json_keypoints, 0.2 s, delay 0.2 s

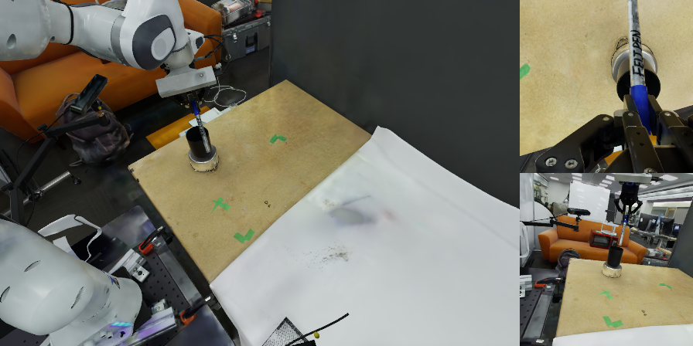R 472 253 326, 10 5 -99, -92 40 -7, 16. Camera 224 -339 848, 38 44 -82, 76 -65 0
{"arm": {"points": [460.0, 246.6, 444.9, 488.3, 245.7, 326.9, 455.3, 260.0, 324.4]}}

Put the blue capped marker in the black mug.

{"arm": {"points": [476.5, 305.9, 440.5, 491.2, 323.0, 322.2, 471.5, 327.6, 322.1]}}
